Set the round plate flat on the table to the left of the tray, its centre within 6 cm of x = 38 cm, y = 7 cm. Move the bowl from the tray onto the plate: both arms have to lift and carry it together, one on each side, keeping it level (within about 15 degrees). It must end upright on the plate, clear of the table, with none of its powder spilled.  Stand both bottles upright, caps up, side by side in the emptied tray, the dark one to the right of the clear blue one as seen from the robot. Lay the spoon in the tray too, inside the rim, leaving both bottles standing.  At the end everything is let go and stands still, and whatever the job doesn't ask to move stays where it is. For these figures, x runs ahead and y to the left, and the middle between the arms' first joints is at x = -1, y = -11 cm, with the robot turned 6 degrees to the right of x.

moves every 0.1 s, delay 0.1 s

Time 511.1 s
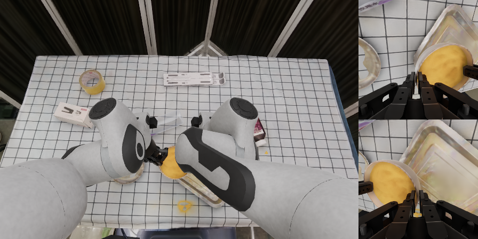C568 R510695285471594483595530502006e554557211 L484696286531593481595469501006e443554216

R452499497499503501494 L451493497
R450499497 L450493497
R450499497 L449493497
R454499497 L453493497
R452500498 L451493497
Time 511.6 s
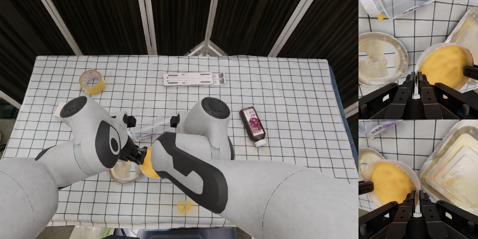C568 R494694286470594484595531501007e551558216 L467695287531593481595469500006e440554214

R450500498 L450493497
R454500498 L453493497
R452500498 L451493497
R451500498 L450493498
R456500498 L456493498
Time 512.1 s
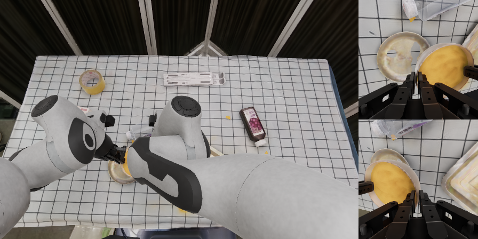C568 R477694286470594483595531501007e548561221 L451695288530593481595469501006e437554214

R464503499 L463495499
R472506499 L471498500
R483510499 L482503500
R490514499 L489507500
R495517499 L494510501
